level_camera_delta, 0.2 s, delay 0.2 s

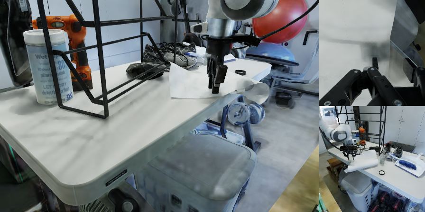R 183 243 675, 0 100 0, 4 0 -100, 45. Camera 280, 0 42 91, 100 -1 0

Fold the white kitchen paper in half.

R500508500500501500501
